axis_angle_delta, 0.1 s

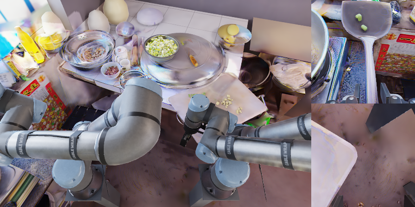R 205 -184 38, -6 3 -100, -85 53 7, 87. L 178 634 278, 11 55 -82, 98 -21 -1, 33. Camera -193 -28 940, 57 1 -82, 0 -100 -1

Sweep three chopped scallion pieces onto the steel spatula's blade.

right position: 0.0 0.0 0.0; gripper: 8.8
left position: -11.1 4.5 -0.6; rotation: 0.07 0.01 1.00 23.9; gripper: 0.0
